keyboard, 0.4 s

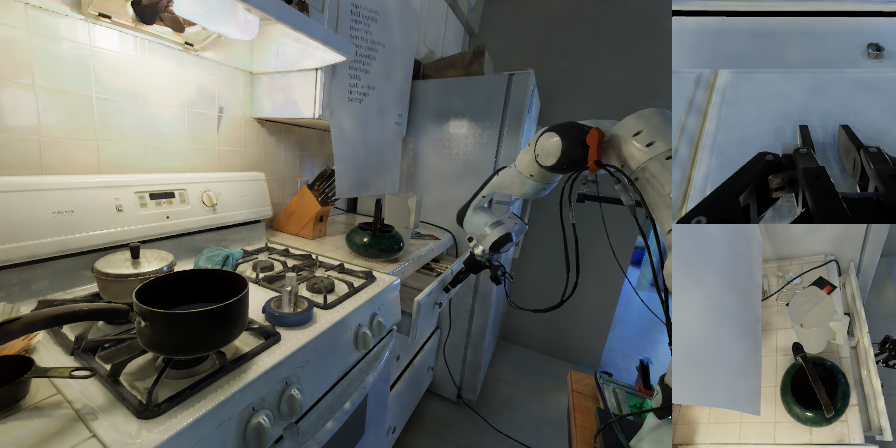R 448 454 1114, -44 85 28, -55 -1 -84, 25. Camera 544, 2 22 98, 100 -8 0

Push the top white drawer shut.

> a32 w21 x1
